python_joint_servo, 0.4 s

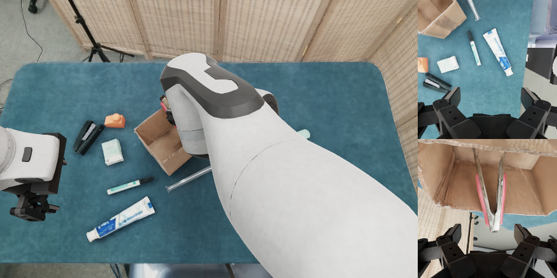R joints 26 12 0 -125 95 163 23, 585 26 214, 47 55 -69, -77 64 0, 76. L joints 1 -40 0 -153 0 113 44, 336 254 318, 0 -1 -100, -100 -4 0, 85. Camera 220 -52 854, 37 0 -93, 0 -100 0
right.servo_j([0.460, 0.211, 0.004, -2.189, 1.652, 2.850, 0.404])
right.gripper.move(0.076)
left.servo_j([0.017, -0.690, 0.000, -2.663, -0.008, 1.972, 0.767])
left.gripper.move(0.085)

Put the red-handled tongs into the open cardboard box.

right.servo_j([0.469, 0.077, 0.011, -2.281, 1.279, 2.889, 0.814])
